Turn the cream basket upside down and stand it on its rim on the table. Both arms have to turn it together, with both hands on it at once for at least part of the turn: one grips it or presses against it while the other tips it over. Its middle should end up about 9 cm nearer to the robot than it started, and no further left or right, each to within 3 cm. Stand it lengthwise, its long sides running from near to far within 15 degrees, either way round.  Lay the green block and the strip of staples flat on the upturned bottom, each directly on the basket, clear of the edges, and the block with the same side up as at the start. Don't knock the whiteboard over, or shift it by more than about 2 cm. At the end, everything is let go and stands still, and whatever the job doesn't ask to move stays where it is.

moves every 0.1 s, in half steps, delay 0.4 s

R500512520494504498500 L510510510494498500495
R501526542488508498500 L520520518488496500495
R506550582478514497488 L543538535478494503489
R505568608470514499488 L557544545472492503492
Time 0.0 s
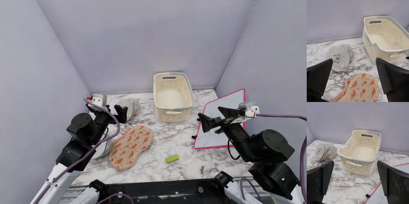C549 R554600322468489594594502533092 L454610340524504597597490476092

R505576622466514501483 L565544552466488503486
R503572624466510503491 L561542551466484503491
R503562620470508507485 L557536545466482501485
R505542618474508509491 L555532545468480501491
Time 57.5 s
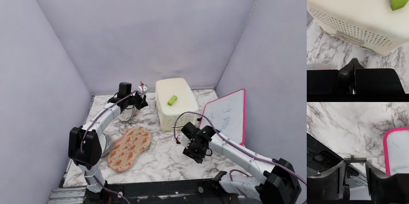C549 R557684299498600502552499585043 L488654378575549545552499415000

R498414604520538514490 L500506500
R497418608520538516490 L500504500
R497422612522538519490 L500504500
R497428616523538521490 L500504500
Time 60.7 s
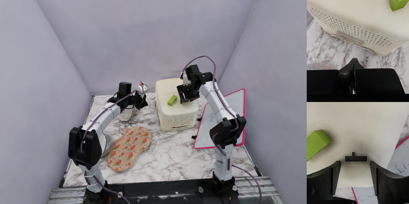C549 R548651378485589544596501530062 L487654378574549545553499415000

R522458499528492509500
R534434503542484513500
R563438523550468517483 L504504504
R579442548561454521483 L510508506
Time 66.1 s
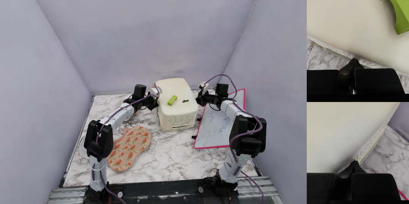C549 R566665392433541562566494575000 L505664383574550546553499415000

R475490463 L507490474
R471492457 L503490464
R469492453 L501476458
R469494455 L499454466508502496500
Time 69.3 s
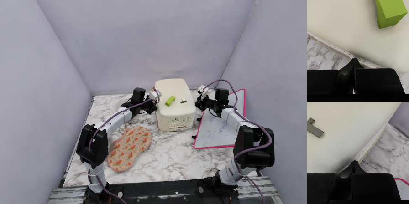C549 R564663383439541568570488570000 L502663376571552548556500417000

R461500467494488508500 L537496477502508496500
R461500461494488508500 L535496471502508496500
R459500457494486508500 L535496463502508494500
R459500457494484510500 L535496457502510494500
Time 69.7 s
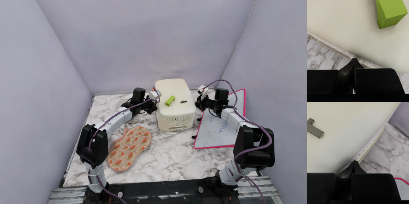C549 R564663383439541568570488570000 L502663376571552548556500417000

R459500463494484510500 L537496463502510492500
R461500465494484510500 L537496467502510492500
R461500467494484510500 L537496467502510492500
R461500465494484510500 L539494467502510492500
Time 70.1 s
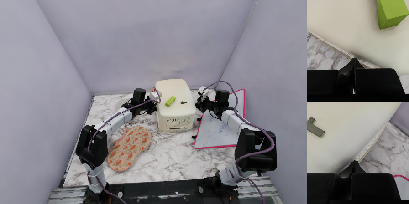C549 R564663380440541569571487569000 L502664374570553549557501418000

R461500465494486510500 L539494467502512492500
R463500465494486510500 L539494467504512492500
R463498471494484510500 L539494471504512490500
R463500475494484510500 L541494475504512490500
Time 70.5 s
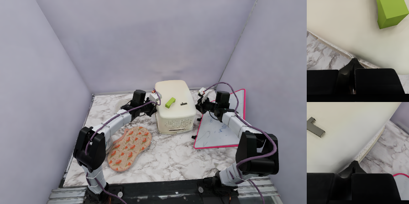C549 R563664377440541569571487569000 L502664371569553549558500418000

R464500481494484510500 L542492481504512490500
R464498481494484510500 L542492483504512490500
R464500481494484510500 L542492483504512490500
R464498481494484510500 L542492483504512490500
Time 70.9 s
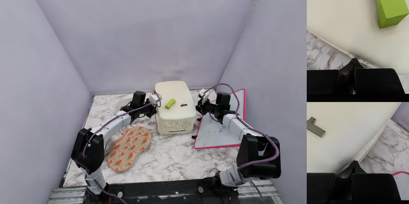C549 R563664375440541569571487569000 L502664369569554549558501418000

R464498481494484510500 L542492483504512490500
R464500481494484510500 L542492483504512490500
R472500483494484510500 L534494485504512490500
R482500484494484510500 L526496487504512490500
R498500488494484510500 L508498490504512490500
R514500492494484510500 L494500492502512490500
R530482487494486508500 L472490487502512492500
R544464487496490506500 L450480483502510494500
R549438475496504506500 L431458470502506496500
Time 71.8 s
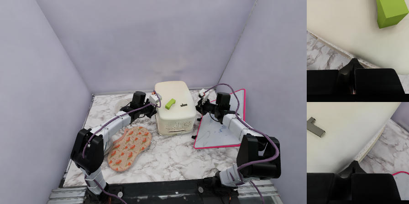C549 R563664375440542569571487569000 L502664369569553549558501418000

R555418461498518504500 L415442460
R553398443496532502500 L407438448500496506500
R552380435496542502500 L406446436494494510500
R552382431492550504500 L410460426488494512500
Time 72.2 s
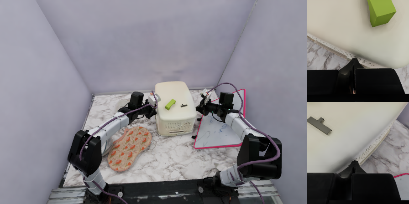C549 R563661371433540562566494575000 L501661365575549545552498415000

R558394435486558504500 L410472424482494514500
R561436463484552500500 L425504450480492516500
R560474489486542498500 L443528475480492516500
R558504513486532496500 L462542499484492514500
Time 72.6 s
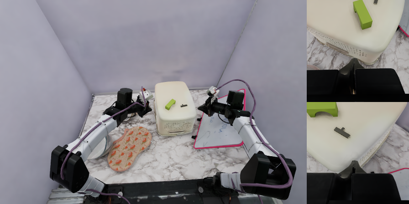C549 R563645361434536566569497572000 L493641357579541547550502414000

R559518523488528494500 L468546511486492512500
R557514525492526492500 L468542515488492512500
R557510529496524490500 L468540517490492512500
R551506527498522490500 L472538517490492510500
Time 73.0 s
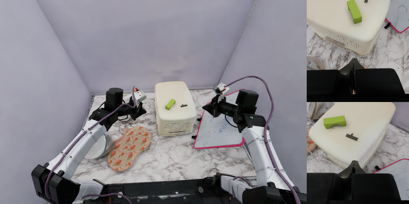C549 R564632351440535572578501563000 L487634348578543545550501413000

R534500519500514492500 L482530514492494508500
R518494510502508494500 L492518510496496506500
R508494504504504496500 L496506506
R502496502 L498496506
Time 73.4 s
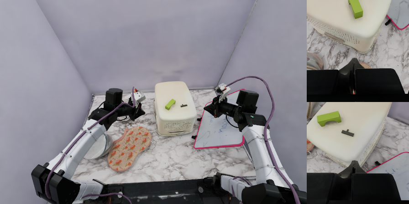C549 R567635352445539574582504558000 L485637348577546545551499414000

L498490504
L500492504
L502494502
L502496500
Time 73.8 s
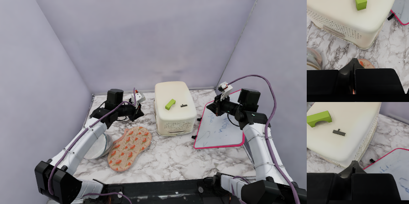C549 R571635354451541577585502553000 L483641349575550544552498415000

L502496500
L502496500
L502496500
L502496500
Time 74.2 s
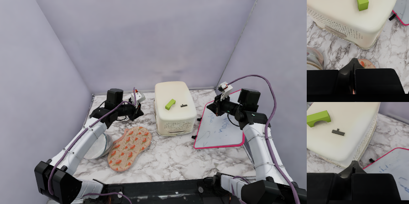C549 R571635354451541577585502552000 L483640349574550545553499415000

R498502496 L502496500
R498502496 L502496500
R498504496 L502496500
R498506496 L502496500
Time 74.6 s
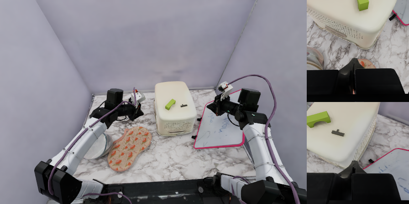C549 R571634355451540578585502552000 L483640350574550545553499415000

R498506498 L502496500
R498506498 L500496500
hold
hold
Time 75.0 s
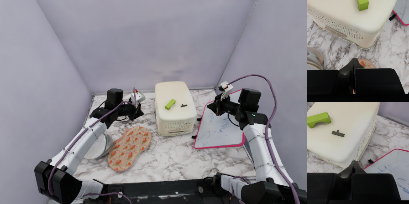C549 R571634355451540578585501553000 L483640350574550545553499415000

hold
hold
hold
R500500500498500500540 L500498498500500498540
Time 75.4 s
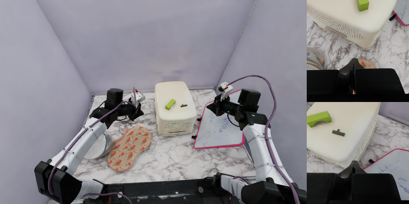C549 R571634354451540578585501553000 L483640350574550545553499415000

R500500500498500500540 L500498498500500498540
R500500500498500500540 L500498498500500500540
R500500500498500500536 L502500498500500500536
R500500500498500500533 L500500496498500500532
R500500500498500500521 L500500498498500500520
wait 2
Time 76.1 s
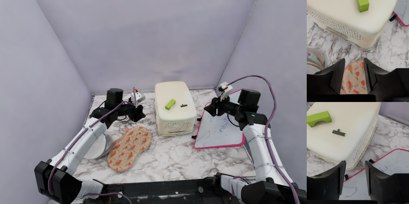C549 R571634354451540577585501553047 L483640350574549546553500415047

R502496502
R502496504
R502496504
R500494504
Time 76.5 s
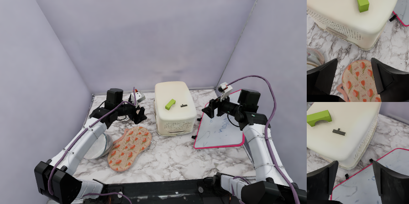C549 R571635354451540577585502553074 L483640350574549546553500415072

R500496502
R500496502
hold
L500504498
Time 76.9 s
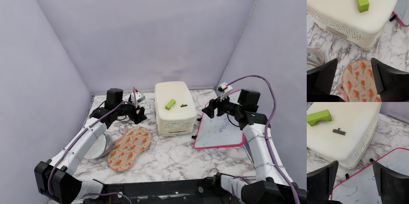C549 R571635354451541577585502553074 L483640350574549546553499415072

hold
hold
hold
hold
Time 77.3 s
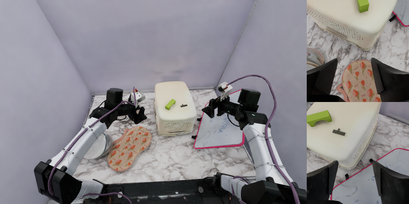C549 R571634354451541577585502553074 L483639350574549546553499415072

hold
hold
hold
hold
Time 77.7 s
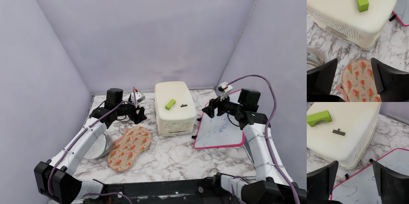C549 R571634354451541577585502553074 L483639350574550546553499415072

hold
hold
hold
hold
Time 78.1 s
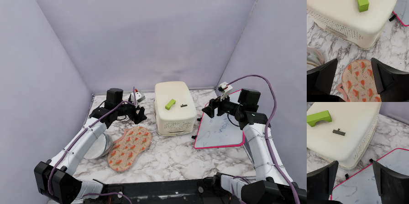C549 R571634354451541577585502553074 L483639350574550546553499415072

hold
hold
hold
hold
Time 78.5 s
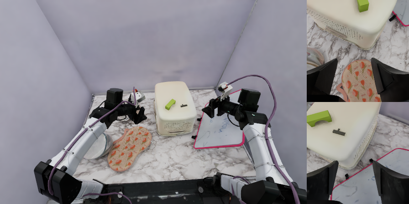C549 R571634354451541577585502553074 L483639350574550546553499415072

done
